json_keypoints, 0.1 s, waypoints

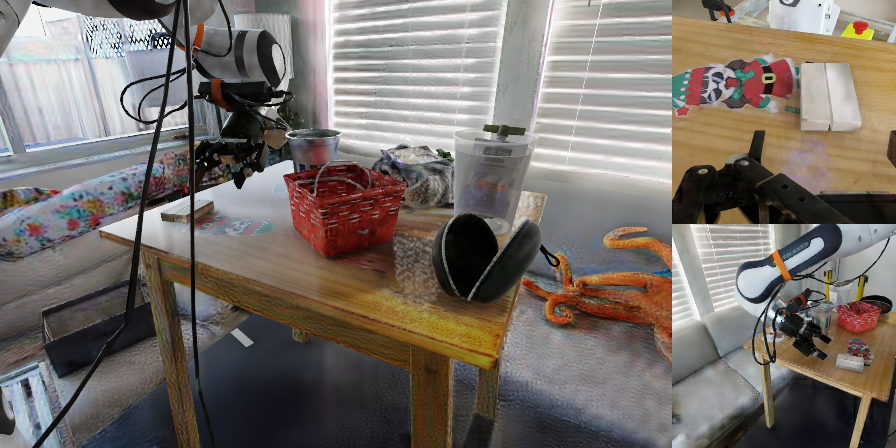R 408 228 34, -73 -43 -53, -50 87 -2, 88. Camera 106 -439 248, 61 69 -39, 74 -67 -2
{"arm": {"points": [495.9, 280.1, 97.7, 435.1, 181.5, 35.3, 381.1, 274.7, 33.7]}}

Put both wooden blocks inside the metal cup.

{"arm": {"points": [499.1, 286.8, 97.6, 434.3, 189.3, 37.6, 382.1, 283.5, 37.6]}}
